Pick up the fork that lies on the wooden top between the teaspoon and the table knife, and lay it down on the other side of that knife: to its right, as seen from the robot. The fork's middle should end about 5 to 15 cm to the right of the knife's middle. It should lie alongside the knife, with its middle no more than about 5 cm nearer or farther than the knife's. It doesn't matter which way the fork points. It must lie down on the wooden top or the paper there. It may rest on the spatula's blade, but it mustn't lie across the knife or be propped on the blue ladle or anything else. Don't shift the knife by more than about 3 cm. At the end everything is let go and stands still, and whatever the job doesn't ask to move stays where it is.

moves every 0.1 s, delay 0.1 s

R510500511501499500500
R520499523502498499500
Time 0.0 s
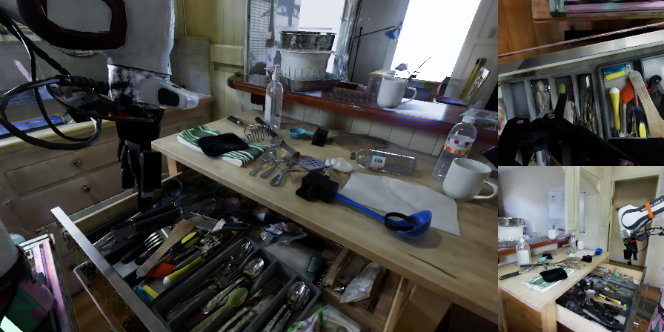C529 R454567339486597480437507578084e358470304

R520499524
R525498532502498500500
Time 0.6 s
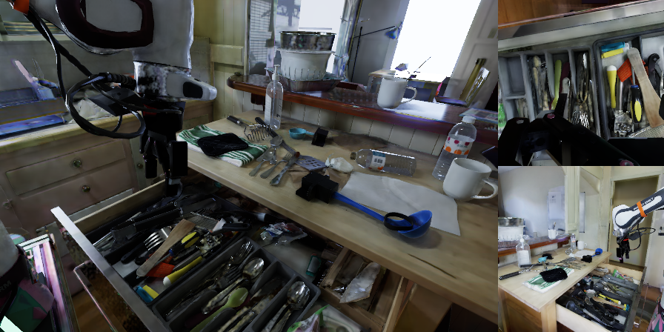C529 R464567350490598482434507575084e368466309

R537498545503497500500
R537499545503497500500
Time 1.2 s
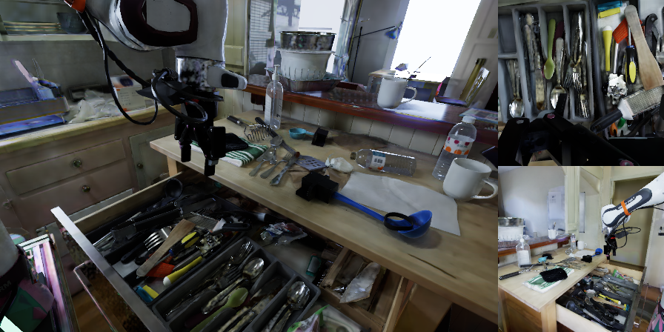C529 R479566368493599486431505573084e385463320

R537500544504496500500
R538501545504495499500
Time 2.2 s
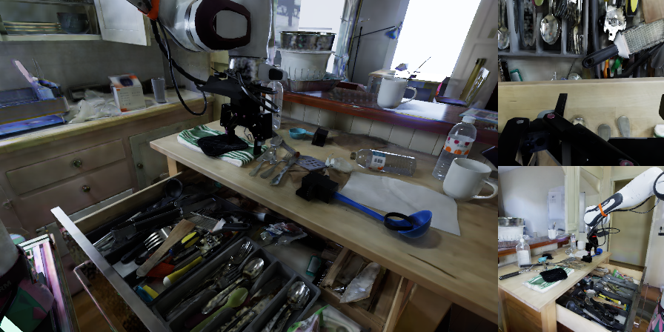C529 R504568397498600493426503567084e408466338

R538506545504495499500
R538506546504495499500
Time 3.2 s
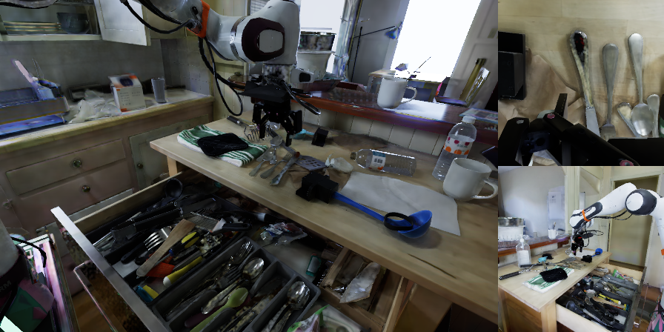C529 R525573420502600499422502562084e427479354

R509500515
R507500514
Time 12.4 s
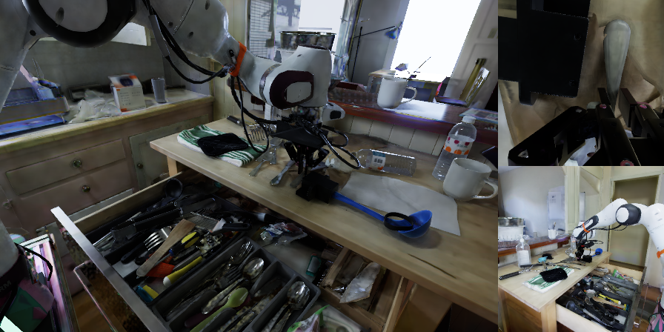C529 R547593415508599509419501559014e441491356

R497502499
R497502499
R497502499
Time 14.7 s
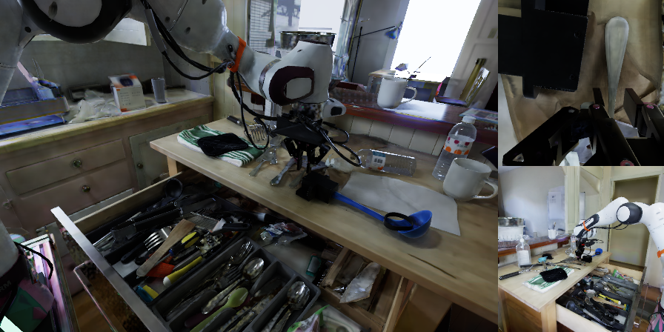C529 R547589415508599511419500559024e440489354

R492447493498500501530
R492452492498500501540
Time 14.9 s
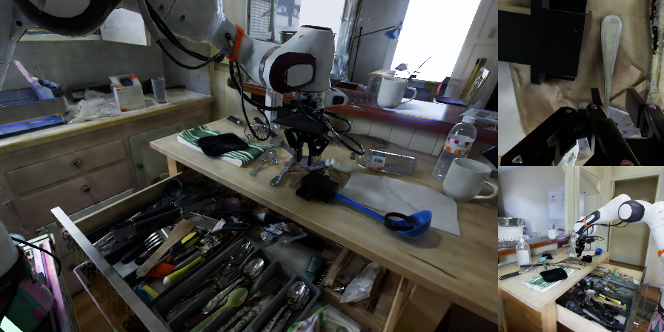C529 R546579415508599512419500559036e437486353

R493458491498500501540
R496475492497500501538
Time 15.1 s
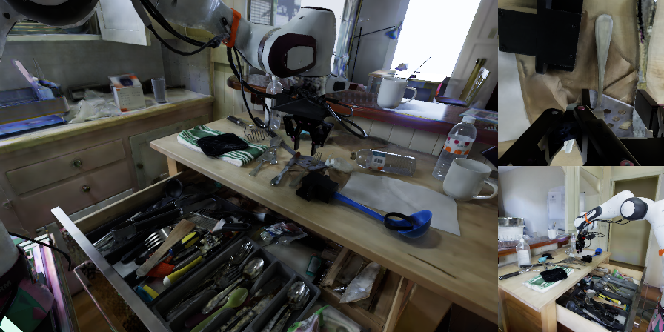C529 R545573414508599512419499559050e436484352

R498490493497500501530
R500500494497500501521
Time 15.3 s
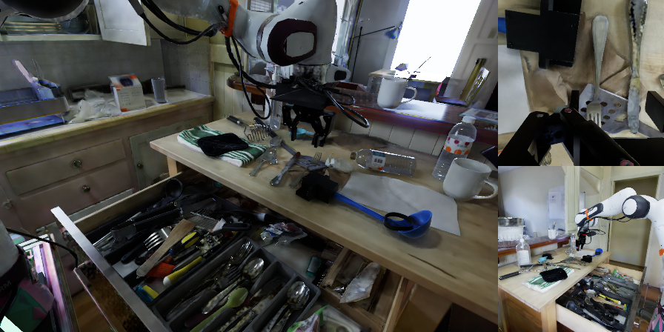C529 R544568414508599512419499559068e434483351

R500504495497501501512
R501505495497501501500
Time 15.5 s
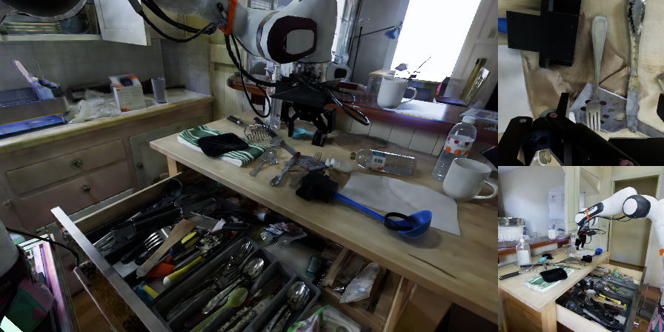C529 R544568414508599512419499559084e434482351

R501505495497501501500
R502504496
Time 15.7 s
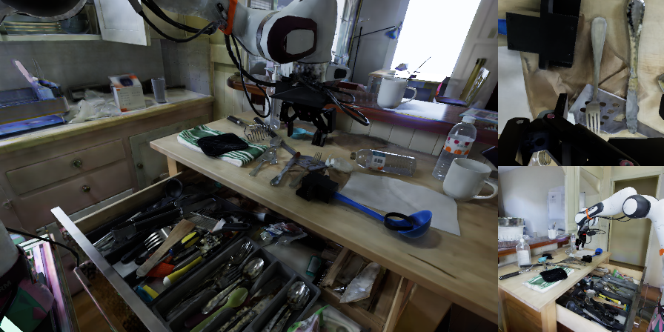C529 R544568413507599512419499559084e434482351

R503503498
R503502500
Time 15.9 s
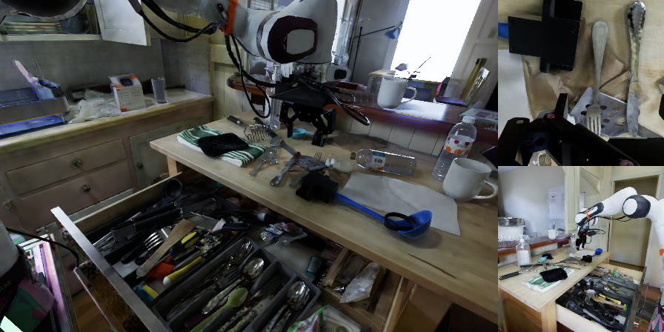C529 R544568412507599511419499558084e434483351

R503501501
R502500502
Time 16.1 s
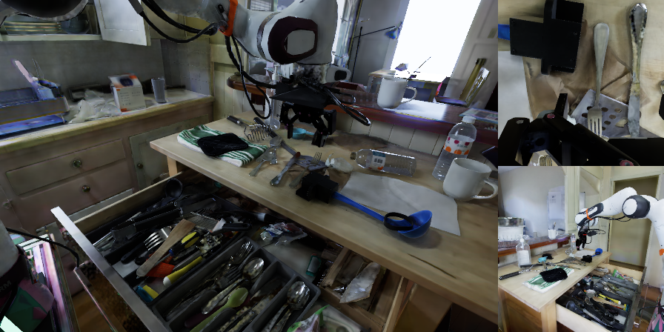C529 R544569412507599510419500558084e434483351

R502500502
hold
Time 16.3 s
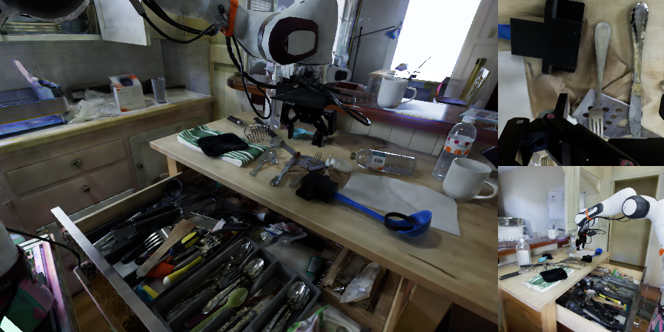C529 R544569412507599510419500559084e434483351

hold
hold
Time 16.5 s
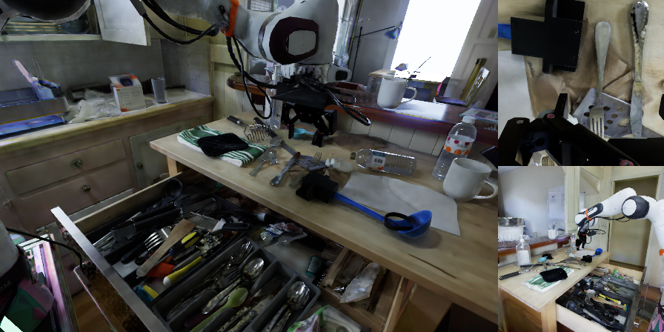C529 R545569412507599510419500559084e435483351

hold
hold
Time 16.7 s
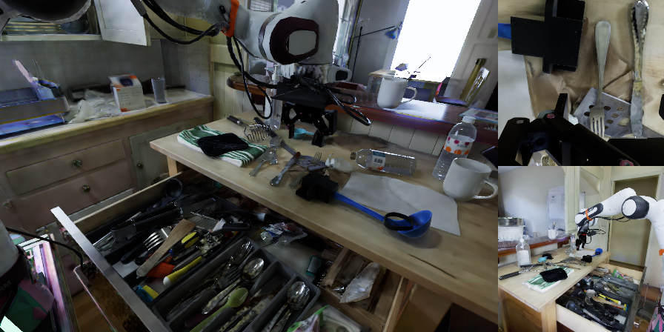C529 R545569412507599510420500559084e435483351

hold
hold
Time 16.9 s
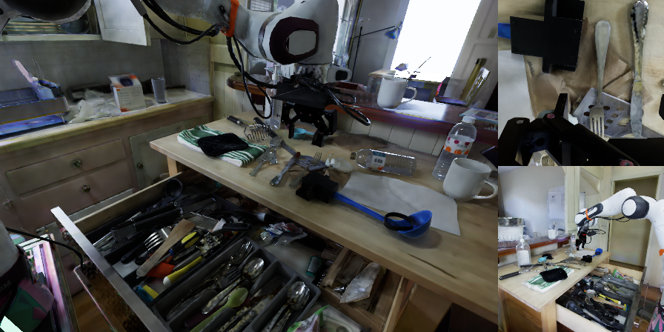C529 R545569413507599510420500559084e435483351

hold
hold
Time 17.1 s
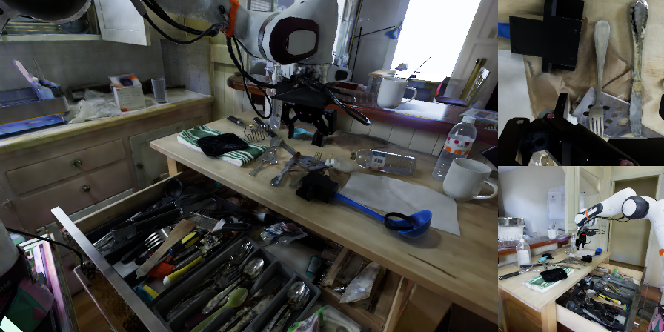C529 R545569413507599510419500559084e435483351

hold
hold
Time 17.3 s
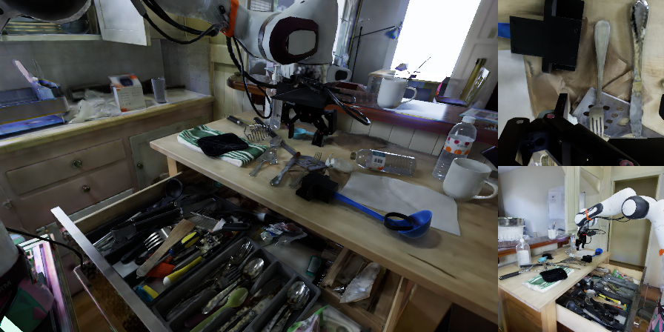C529 R545569413507599510419500559084e435483351

hold
hold
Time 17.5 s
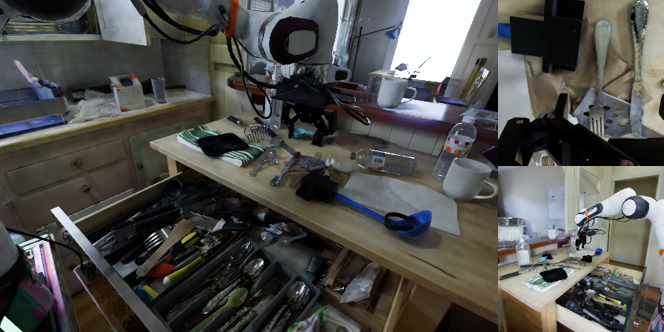C529 R545569413507599510420500559084e435483351

hold
hold
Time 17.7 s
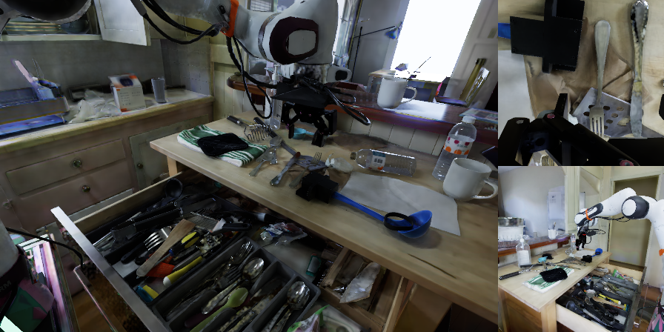C529 R545569413507599510420500559084e435483351

done
